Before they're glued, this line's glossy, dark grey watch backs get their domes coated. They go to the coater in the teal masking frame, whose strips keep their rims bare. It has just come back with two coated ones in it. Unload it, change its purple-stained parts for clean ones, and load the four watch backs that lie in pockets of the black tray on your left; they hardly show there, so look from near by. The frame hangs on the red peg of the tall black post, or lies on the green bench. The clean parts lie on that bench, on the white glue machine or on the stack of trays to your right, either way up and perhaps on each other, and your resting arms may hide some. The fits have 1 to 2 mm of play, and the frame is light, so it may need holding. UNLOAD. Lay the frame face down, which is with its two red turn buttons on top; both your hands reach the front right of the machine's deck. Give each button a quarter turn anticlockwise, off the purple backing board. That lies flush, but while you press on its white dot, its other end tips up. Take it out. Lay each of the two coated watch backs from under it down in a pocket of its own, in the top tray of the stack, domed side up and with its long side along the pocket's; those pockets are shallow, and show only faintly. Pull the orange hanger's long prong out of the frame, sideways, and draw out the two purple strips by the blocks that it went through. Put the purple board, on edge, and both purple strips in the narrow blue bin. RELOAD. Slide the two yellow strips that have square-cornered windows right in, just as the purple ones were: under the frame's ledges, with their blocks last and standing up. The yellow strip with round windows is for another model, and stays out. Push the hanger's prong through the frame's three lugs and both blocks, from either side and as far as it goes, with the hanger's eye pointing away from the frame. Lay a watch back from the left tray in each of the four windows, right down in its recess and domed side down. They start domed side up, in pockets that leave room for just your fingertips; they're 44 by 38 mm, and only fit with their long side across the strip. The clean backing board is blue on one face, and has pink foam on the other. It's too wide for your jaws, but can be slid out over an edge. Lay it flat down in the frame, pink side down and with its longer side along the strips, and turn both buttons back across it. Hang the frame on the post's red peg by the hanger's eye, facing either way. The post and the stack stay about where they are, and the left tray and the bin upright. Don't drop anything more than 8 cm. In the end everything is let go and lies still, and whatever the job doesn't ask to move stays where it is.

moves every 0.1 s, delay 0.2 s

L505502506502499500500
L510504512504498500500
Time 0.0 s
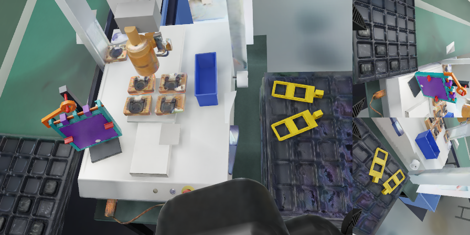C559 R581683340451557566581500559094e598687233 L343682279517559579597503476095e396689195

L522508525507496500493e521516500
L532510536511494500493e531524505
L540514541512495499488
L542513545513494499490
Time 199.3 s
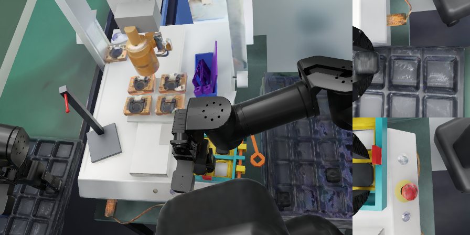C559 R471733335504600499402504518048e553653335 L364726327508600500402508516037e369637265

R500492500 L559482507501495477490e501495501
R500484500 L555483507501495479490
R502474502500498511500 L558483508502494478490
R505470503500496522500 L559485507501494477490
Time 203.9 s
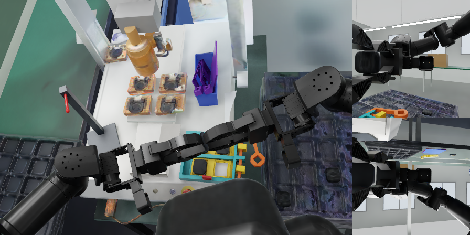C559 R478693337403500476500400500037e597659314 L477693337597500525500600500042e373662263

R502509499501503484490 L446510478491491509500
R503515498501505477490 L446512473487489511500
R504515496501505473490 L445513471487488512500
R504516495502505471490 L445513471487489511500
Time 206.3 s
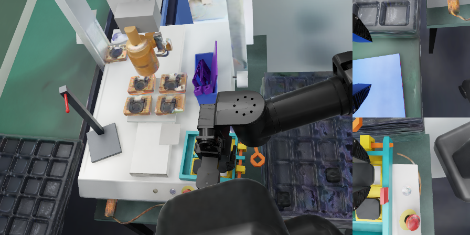C559 R486727333504600499402504518037e569650333 L338726270501598517487517402066e371620202

L465508482491493507500e494503512
L477505489495495505500e496501510
L489503494497498502500
L497502497
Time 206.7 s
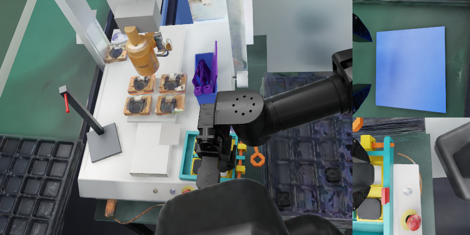C559 R486727334504600499402504518037e568649333 L320730262486599502499502400066e369621206

hold
hold
hold
hold
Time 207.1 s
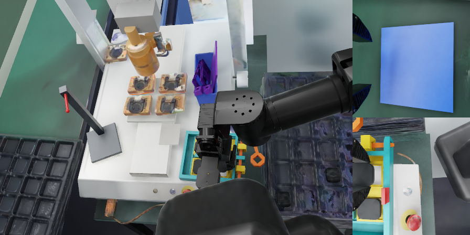C559 R486727334504600499402504518037e568648333 L319731261485599501500500400066e369622207

R500504498
R499509496
R500511497
R501510499
R501507501
R501506500
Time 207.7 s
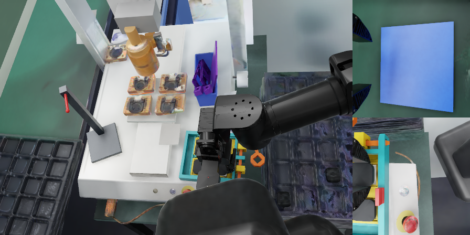C559 R486730333504600499402504518037e568649333 L319731261485599500500500400066e368622207

R500503500
R500502501
hold
hold
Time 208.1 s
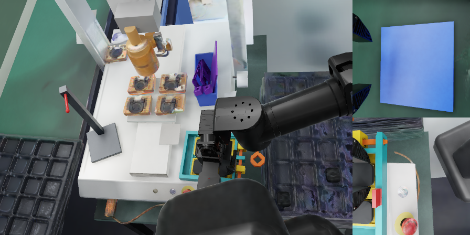C559 R486732332504600499402504518037e568650333 L319731261485599500499500400066e368622207

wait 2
R500500501500500501514
R500500500500500501508
R501500500500500500506
hold
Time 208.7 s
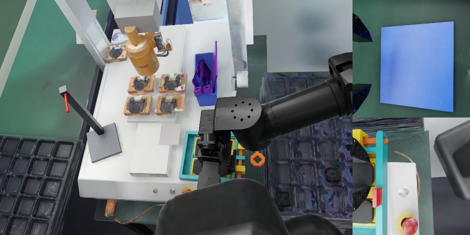C559 R486732333503600499402503518040e568650333 L319731261485599500499500400066e368622207

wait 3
R500493500 L498507499
R500486500 L497515499500499501500
R498483501 L498519498
R498483501 L499519498
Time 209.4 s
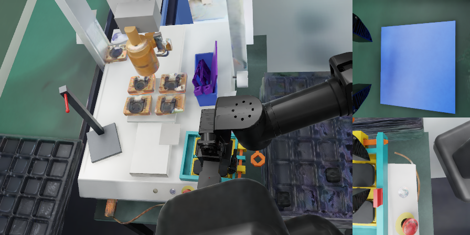C559 R486731332504600499402504518043e568650333 L318731261485599501499500400066e368622207

R499489501 L501513498
R499496502 L504507499
L511503500
L518501501
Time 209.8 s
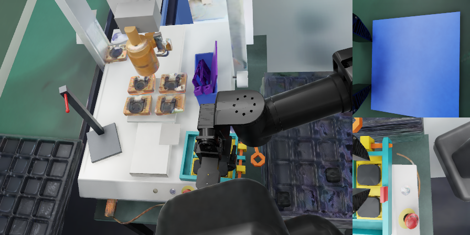C559 R486726333503600499402504517043e569648333 L318739260484599500500500400066e367625209

L525501501
L527501502
L528501502
Re499494501 L529501502
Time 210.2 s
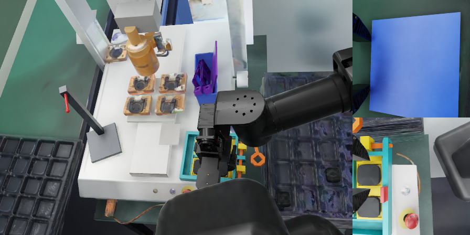C559 R486726333503600499402504517043e569647333 L324739260483599500501500400067e368623207

Re499494501 L526501502
L522501502
L513501500e501493501
L506501500e501495502
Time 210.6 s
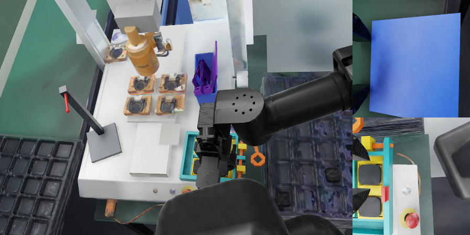C559 R486725333503600499402503518043e568646333 L334739261483599500500500400067e370620205

L503501499
L502501499
L502501499
L502501499
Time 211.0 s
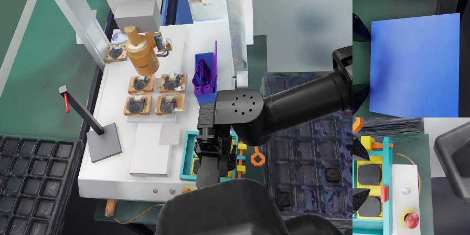C559 R486725333503600499402503518043e568646333 L336739262483599500500500400067e370618205

L502501499
L502501500
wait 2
L499492499
L497484499
L501479482505501500500
L510479464510502499500
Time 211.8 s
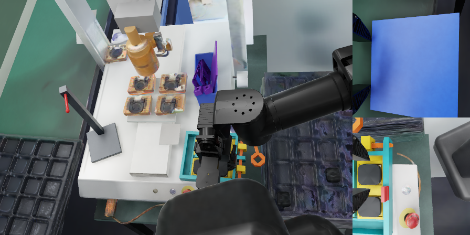C559 R486725333503600499402503518043e568646333 L336737261485599500500500400067e371616204

L519487445510501498500
L525494440511501498500
L528497437511501498500e533472480
L528497438512501497500e530478484
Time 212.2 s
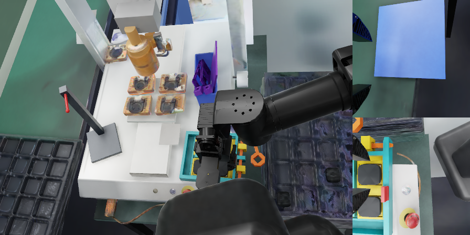C559 R486725333503600499402503518043e568646333 L342731245487598515497515401067e381604196

L531498437514500497500
L531498438518498497500
L533499447524495497500
L534501455529492497500
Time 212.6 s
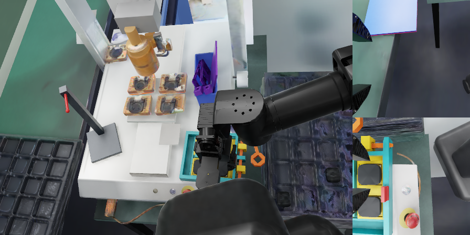C559 R486725333503600499402503518043e568646333 L354729222491592537495537407067e394598186

L532504472531490497491
L528506486530489497491e510543471
L522508508531489499476e510548474
L519510521531488500480
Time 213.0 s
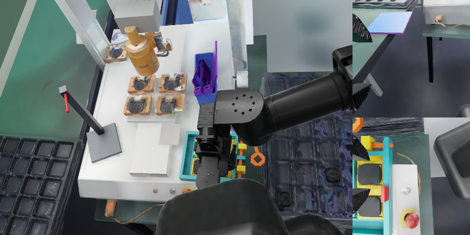C559 R486725333503600499402503518043e568646333 L367728208490573568505569428065e402606174

L513510544528487503466
L507511559524486505475
L501508569521487505484
L498507570517489506494
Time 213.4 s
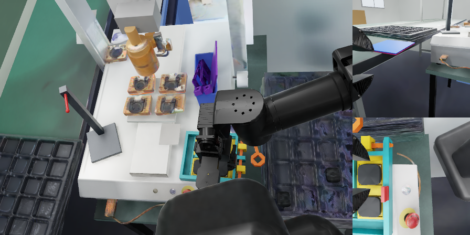C559 R486725333503600499402503518043e568646333 L375731219472534590513594469032e410628163

L496505567515490506500
L497505564514490505500
L498503547510493504500
L499501532507496503500
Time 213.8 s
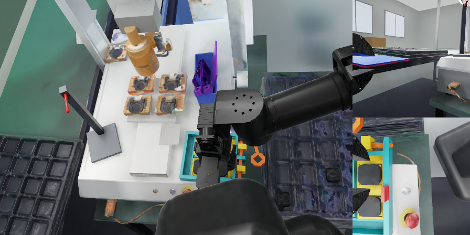C559 R486725333503600499402503518043e568646333 L374735245456510589508599492021e418649160

L498501514503498502500e514519503
L499500505e512509500
L497500500
L498499501
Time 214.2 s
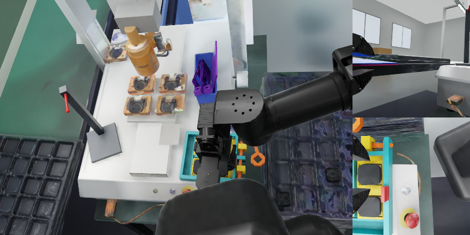C559 R486725333503600499402503518043e568646333 L374736256451502587505600501021e423662162

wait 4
L497502506500500502500
L495503511500500504500
L492502515500500503500
L491501517e504515505
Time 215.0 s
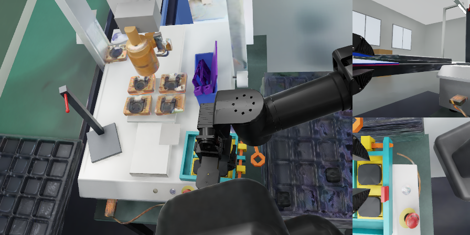C559 R486725333503600499402503518043e568646333 L372736258451500587502600501021e424664163

L493500514e506512504
L494498508
L497499503500499501479
L499499501500499501479
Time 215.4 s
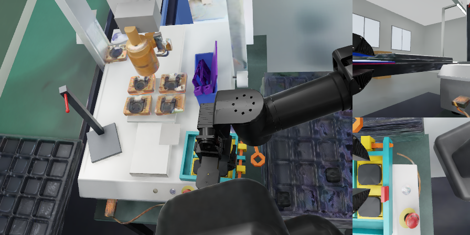C559 R486725333503600499402503518043e568646333 L369737263451500587501600501021e425668164

L500499501500500500488
hold
hold
hold
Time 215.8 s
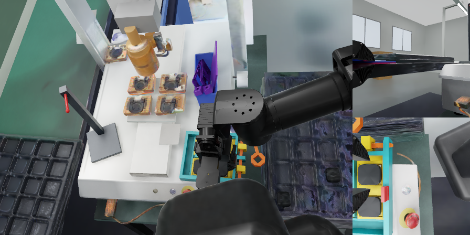C559 R486725333503600499402503518043e569646333 L369736264450500587500600500005e425668164

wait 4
R499497499501499505500 L500492500
R498493497501499509500 L500483500
R498486494502498518496 L512472506500506500496
R496481493503498527500 L524464512500512500496
R499478491502498531493 L541468521500520501496
R498477489502497532495 L552476526500526501496
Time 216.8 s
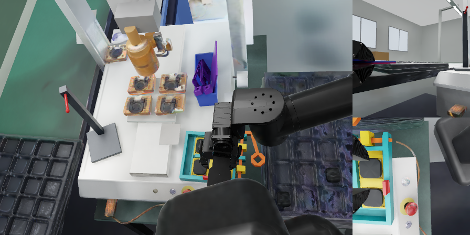C559 R484722332487599501402487516043e577646330 L371730265453500588501600501005e425664162

R499477489503497531493 L555479527500527500496
R500477489503497531494 L555478528500527501496
R500478490502497532492 L555478528500528501496
R500479491502498531494 L555478528500528500496
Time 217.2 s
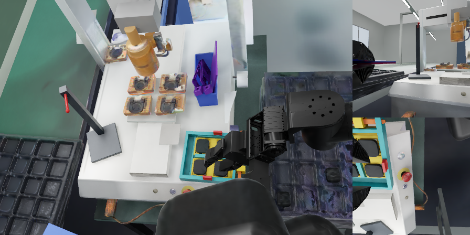C559 R481711329437578504423437510035e602647313 L394717277491500600501600501005e413653163

R501481492502499530488 L555479528500527501496
R501481491502498531490 L555478528500527501496
R501483491502498529493 L555477528501528501496e450498537
R501485492501498527500 L555475529502528500496e446500548
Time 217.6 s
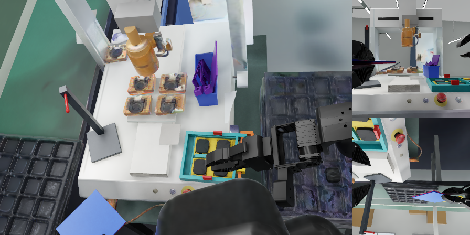C559 R479699325407537504463407503025e612647300 L417709289531501595500600499005e397649171

R501490494500498519500 L556477528501528500496
R501497496500499511500 L555477528501527501496
R500499498501499505500 L552477527501526501496
R500502499 L549478525501525501496e463486590
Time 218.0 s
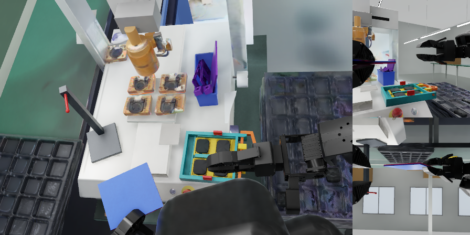C559 R479692322400503502497400500021e612650300 L441700300566500575501600499005e376649191

L534486518501518501496
L522492511501511501496
L509498505500505501496
L501499502
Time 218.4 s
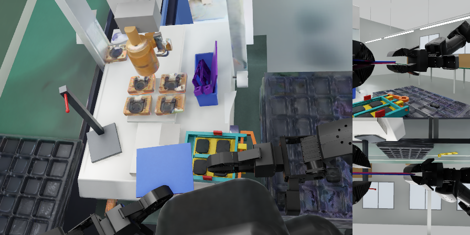C559 R479692322400500501500400500021e611651300 L458692309586500552500600500005e364646220

L498501501
L499500502
L499500502
L499500501
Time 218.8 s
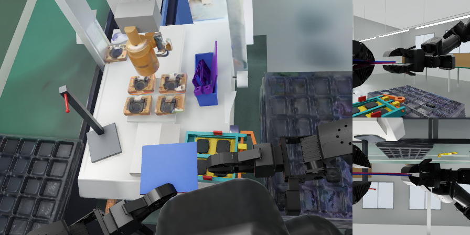C559 R479692322400500501500400500021e611651300 L460692309587501549499600500005e363645225

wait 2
R493502500499500500500
R486503499498500500500
R481502499
R479501500
R484500500
R489500500
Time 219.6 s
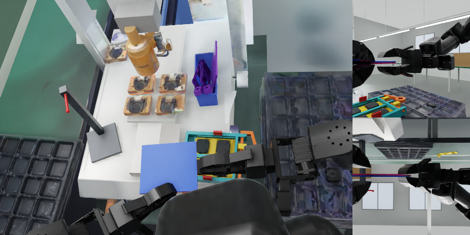C559 R473693322400500501500400501021e608654304 L460692309587501549499600500005e363645225

R495501501499501500480
R499500501499501500480
R500500501500500500487
hold
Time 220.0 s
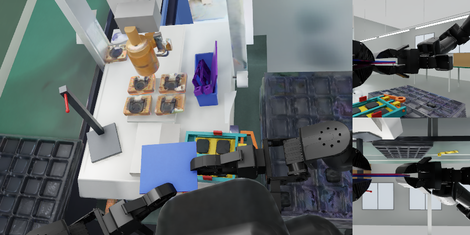C559 R470693322400500501500400501009e606655306 L460692309587501549499600500005e363645225

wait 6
L500500500500500500515
L500500500500500500515
L500500500500500500512
L500500500500500500505
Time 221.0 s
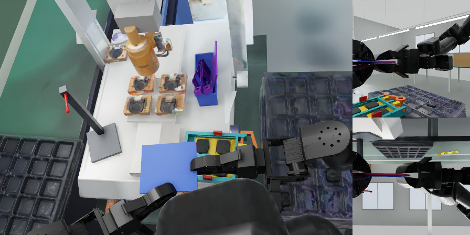C559 R470693322400500501500400501005e606655306 L460692309587501549499600500010e363645225

hold
hold
hold
hold
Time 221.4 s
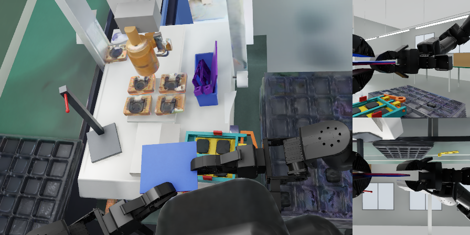C559 R470693322400500501500400501005e606655306 L460692309587501549499600500018e363646224

L492500496
L484500491
L471500486
L462500481
R504504503500501499496 L468506493492496503500
R509509507501502497496 L478510506484492505500
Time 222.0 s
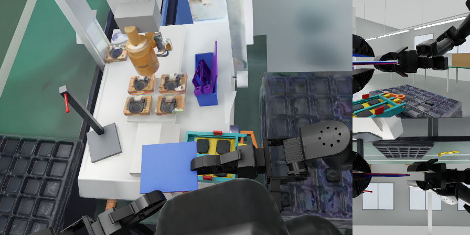C559 R470693322400500501500400501005e606655306 L452692304587500548500600500019e365647215

R520520516502503492496 L497512519478490507500
R528528523502504488496 L512517529472489508500e494492514
R533532529503506486496 L521517530471490508494e490491528
R534533529504506486496 L522519528471491508494
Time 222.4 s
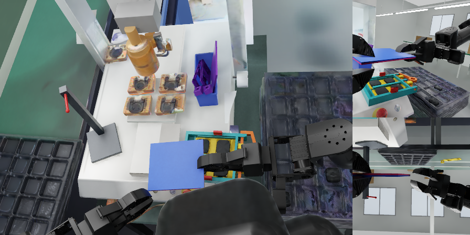C559 R475698326400508504492400500005e608654304 L445697309579523557493596471019e367647209

R533532528503505487496 L522517528471490508493
R531530526503505487496 L521516530471490509500
R523522520502504490496 L522514530472491509500
R516514513501503494496 L521514532472491509500
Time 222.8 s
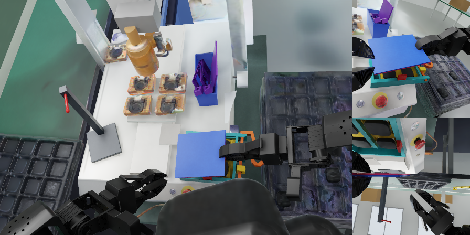C559 R488711337404526512473404497005e612650300 L452706323564557551491571430012e363643228

R508507506501501497496 L519514533472490510490
R504504502 L518514536472490510490e536494586
R501502501 L518513535474490509495e543502576
R501502501 L519514533474489507500
